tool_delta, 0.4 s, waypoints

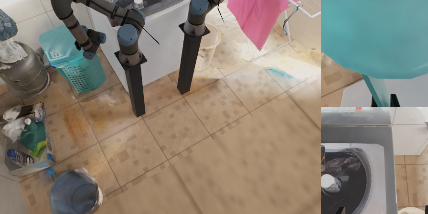R 120 943 1636, -22 89 41, 86 -2 50, 87. L -516 1658 1304, 3 99 15, -13 -14 98, 18. Camera 2194, 1 90 45, 100 -1 0

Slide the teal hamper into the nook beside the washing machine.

L476495511501493500482
